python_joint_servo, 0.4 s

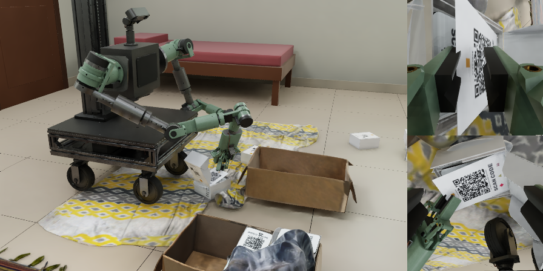R joints 155 -99 -98 -41 39 108 77, 428 0 221, -31 29 -90, -67 -75 -1, 73. L joints 75 86 -72 -77 -73 61 2, 372 127 105, 2 -85 -52, -26 -51 82, 17. Camera 949 -1670 987, -33 88 -34, 94 35 0
right.servo_j([2.709, -1.725, -1.716, -0.711, 0.680, 1.880, 1.352])
right.gripper.move(0.073)
left.servo_j([1.305, 1.509, -1.262, -1.350, -1.278, 1.065, 0.038])
left.gripper.move(0.017)

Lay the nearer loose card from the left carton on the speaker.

right.gripper.move(0.075)
left.servo_j([1.293, 1.453, -1.293, -1.383, -1.318, 1.115, 0.018])
left.gripper.move(0.019)
